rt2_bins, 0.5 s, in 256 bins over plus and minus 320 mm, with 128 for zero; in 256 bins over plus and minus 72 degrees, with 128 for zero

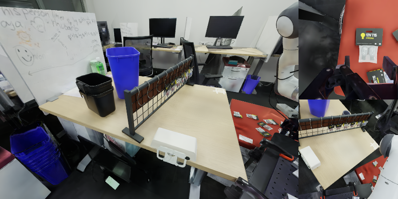R 121 -375 -106, 3 21 -98, 45 -88 -17, 58. Camera 229 513 460, 67 -51 -54, -61 -79 -1

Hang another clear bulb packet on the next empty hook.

0 128 128 115 128 125 128 88
